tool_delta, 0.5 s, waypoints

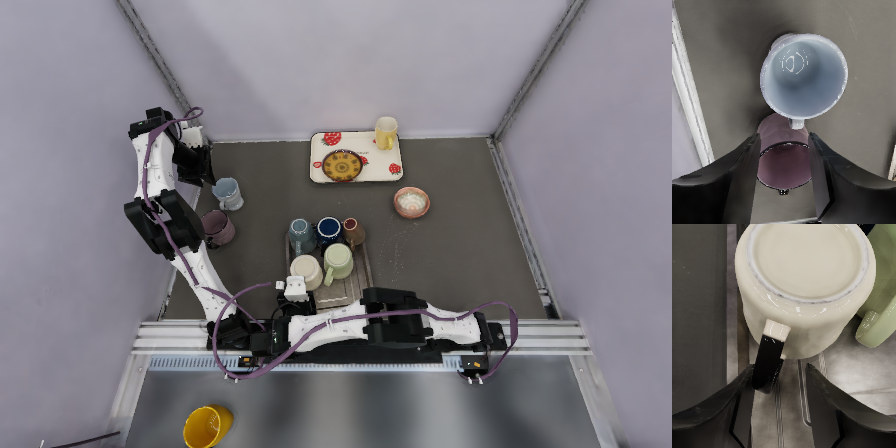R -127 812 219, -2 40 92, 100 -2 3, 41. L -424 691 541, 10 93 34, 99 -11 0, 40. Camera 852, -3 88 48, 100 4 0

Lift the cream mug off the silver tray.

R516512500502500502459 L500500500500500500501
